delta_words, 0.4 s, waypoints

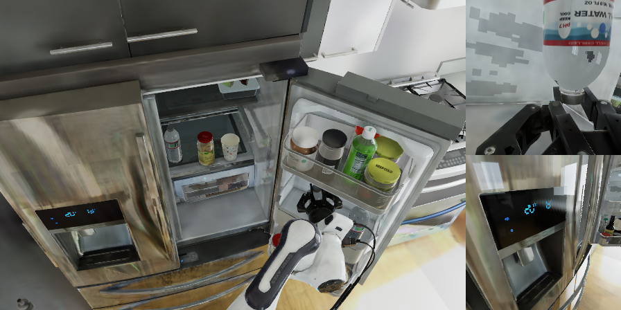R 269 911 714, 7 9 99, -97 23 4, 28. Camera 1235, 0 73 69, 100 0 0

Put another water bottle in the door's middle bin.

R right 37 down 7 near 7 cw 2 tipleft 10 close 28
